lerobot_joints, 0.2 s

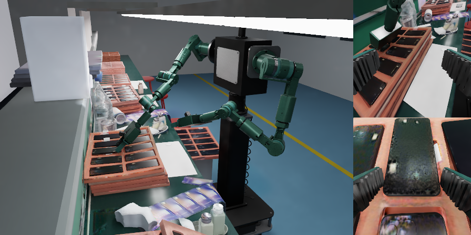R joints -38 104 75 -16 -39 38 71, 657 -86 123, 70 -4 -71, -13 -99 -7, 76. L joints 80 85 -58 -116 -23 56 22, 351 92 286, 43 -80 -43, -90 -38 -18, 80. Camera 840 1415 841, -32 -88 -34, -94 34 0
{"right_j1.pos": -38.4, "right_j2.pos": 104.2, "right_j3.pos": 74.6, "right_j4.pos": -15.7, "right_j5.pos": -39.0, "right_j6.pos": 38.4, "right_j7.pos": 71.5, "right_grip.pos": 95, "left_j1.pos": 80.3, "left_j2.pos": 84.8, "left_j3.pos": -58.5, "left_j4.pos": -116.0, "left_j5.pos": -22.6, "left_j6.pos": 56.3, "left_j7.pos": 22.1, "left_grip.pos": 100}

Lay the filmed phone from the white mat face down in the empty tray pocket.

{"right_j1.pos": -38.5, "right_j2.pos": 104.2, "right_j3.pos": 74.8, "right_j4.pos": -15.7, "right_j5.pos": -39.2, "right_j6.pos": 38.3, "right_j7.pos": 71.5, "right_grip.pos": 78, "left_j1.pos": 80.7, "left_j2.pos": 84.7, "left_j3.pos": -58.4, "left_j4.pos": -115.8, "left_j5.pos": -22.7, "left_j6.pos": 55.7, "left_j7.pos": 22.4, "left_grip.pos": 100}
